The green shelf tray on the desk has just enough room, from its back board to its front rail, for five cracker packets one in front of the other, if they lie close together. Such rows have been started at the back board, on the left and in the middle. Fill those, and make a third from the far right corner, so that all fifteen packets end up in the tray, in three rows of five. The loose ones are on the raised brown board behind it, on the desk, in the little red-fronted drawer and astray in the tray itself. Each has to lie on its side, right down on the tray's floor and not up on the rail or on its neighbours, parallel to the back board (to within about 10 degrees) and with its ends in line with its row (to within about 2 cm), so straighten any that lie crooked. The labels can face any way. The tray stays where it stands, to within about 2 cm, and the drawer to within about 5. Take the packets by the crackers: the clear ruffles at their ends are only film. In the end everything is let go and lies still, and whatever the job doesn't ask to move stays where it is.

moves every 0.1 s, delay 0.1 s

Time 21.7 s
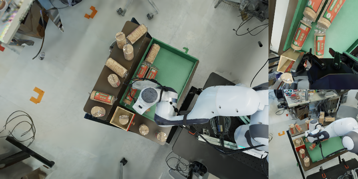C582 R520787271501600500600499507078e618656253

R498502500
R498502500
R498502500
R498502500
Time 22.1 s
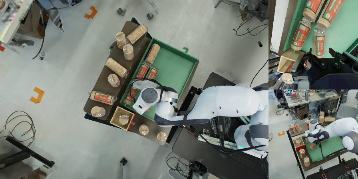C582 R520787271501600500600499506078e618656253

R498502500
R498502500
R498502500
R498502500
R498502500
R498502500
R498502500
R498501500
R498501500
R498500500
R498500500
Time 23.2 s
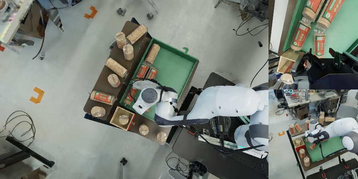C582 R520787271501600500600499506078e618656253

hold
hold
hold
hold
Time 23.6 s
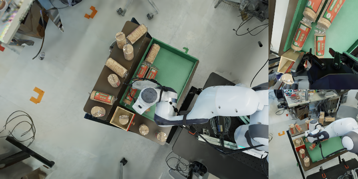C582 R520787271501600500600499506078e618657253

hold
R501508500
R501517500
R501527501
R500534501
R499532502
R498527502
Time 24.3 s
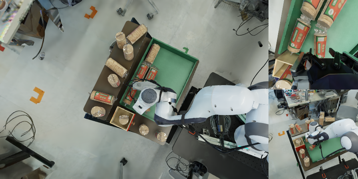C582 R521794271501600499600499507078e616660255

R498516502
R497507503
R498501503
R498498503
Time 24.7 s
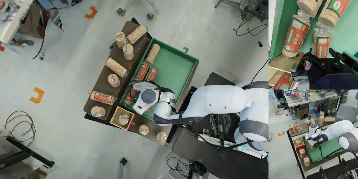C582 R521800271502600499600499507078e614664256

R499498503
R500499502
R501500502501500501460
R501500501501500501460
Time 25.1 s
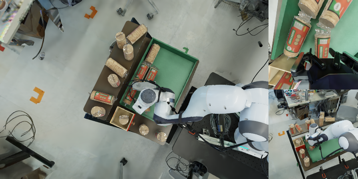C582 R520800271501600499600499506076e614664255

R501500500500500500460
R502500499500500500460
R502500499500500500460
R503500499500500500460
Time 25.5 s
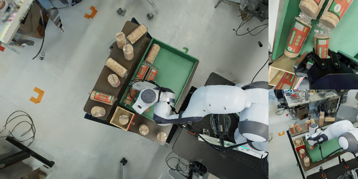C582 R520799272500600500600500506054e613664255

R503490499500500500460
R503480499500500500460
R503462499
R503444498
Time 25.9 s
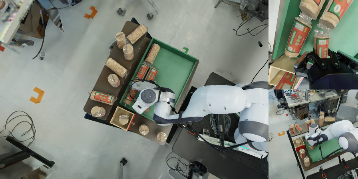C582 R519799272500600500600500506053e614663255

R504443497499508499490
R507449495498515498490
R508468494497525498490
R508486494496532498490
